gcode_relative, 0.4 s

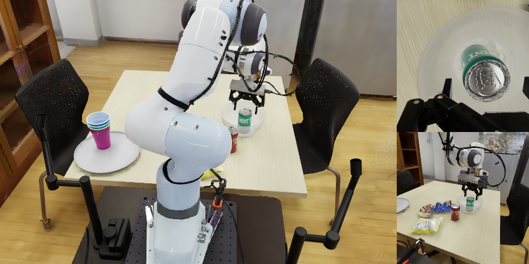R 632 -197 106, -1 2 -100, 23 97 1, 87. Camera -620 -103 919, 80 7 -60, 9 -100 0

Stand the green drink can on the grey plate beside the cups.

G91 G1 X-7.7 Y2.6 Z-10.0 A0.0 B0.0 C0.0 S86.5
